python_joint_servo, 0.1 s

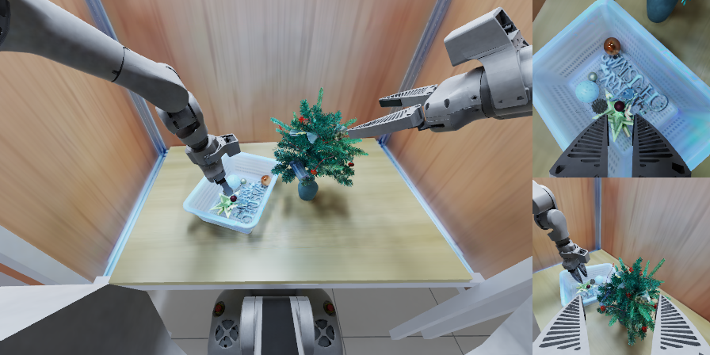R joints -98 -71 65 -143 89 -69 15, 291 -188 451, 63 52 -57, 71 -69 14, 119. L joints -45 34 145 -100 -94 35 -5, 398 170 120, 20 -14 -97, -86 -51 -11, 42. Base. Head 0 45. Camera -114 27 679, 71 0 -70, 0 -100 -1
right.servo_j([-1.708, -1.238, 1.128, -2.502, 1.552, -1.199, 0.258])
right.gripper.move(0.119)
left.servo_j([-0.785, 0.595, 2.532, -1.747, -1.640, 0.607, -0.081])
left.gripper.move(0.042)
base.move(0.000, 0.000, 0.000)
head.move(0.000, 0.777)

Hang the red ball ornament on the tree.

left.servo_j([-0.766, 0.586, 2.532, -1.728, -1.634, 0.597, -0.081])
left.gripper.move(0.044)
